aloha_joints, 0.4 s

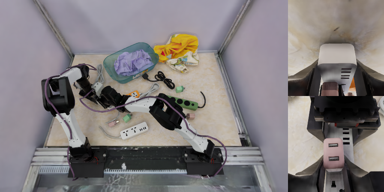R joints 61 139 102 11 0 0, 312 269 57, 42 79 -45, 88 -47 -1, 27. L joints 7 120 84 -59 4 -53, 345 306 18, -8 -8 -99, 87 -50 -3, 49. Camera -112 -22 857, 49 3 -87, 0 -100 -3
[0.121, 2.087, 1.460, -1.026, 0.072, -0.933, 0.56, 1.072, 2.425, 1.779, 0.187, -0.005, -0.002, 0.31]

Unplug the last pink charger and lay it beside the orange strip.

[0.135, 2.086, 1.472, -0.961, -0.003, -0.941, 0.08, 1.071, 2.280, 1.802, 0.231, 0.014, -0.007, 0.00]
